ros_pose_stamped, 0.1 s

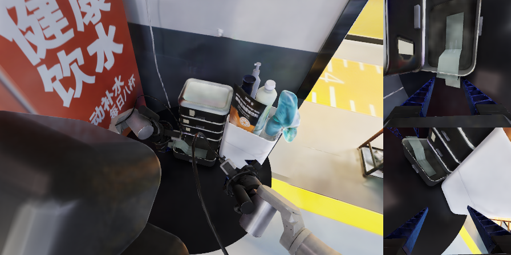R 439 -204 151, 67 34 -66, 72 -50 48, 99. L 513 125 58, 38 -31 -87, -93 -16 -34, 68. Camera 55 -162 895, 56 22 -80, 37 -93 0
right_pose: {position: {x: 0.4394, y: -0.2038, z: 0.1514}, orientation: {x: 0.764, y: 0.496, z: 0.409, w: 0.046}}
right_gripper: {position: 0.0995}
left_pose: {position: {x: 0.5133, y: 0.1248, z: 0.0582}, orientation: {x: -0.721, y: 0.646, z: -0.250, w: 0.012}}
left_gripper: {position: 0.0676}

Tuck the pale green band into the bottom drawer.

right_pose: {position: {x: 0.4394, y: -0.2038, z: 0.1514}, orientation: {x: 0.764, y: 0.497, z: 0.409, w: 0.047}}
right_gripper: {position: 0.1004}
left_pose: {position: {x: 0.5140, y: 0.1214, z: 0.0506}, orientation: {x: -0.720, y: 0.648, z: -0.247, w: 0.017}}
left_gripper: {position: 0.0639}
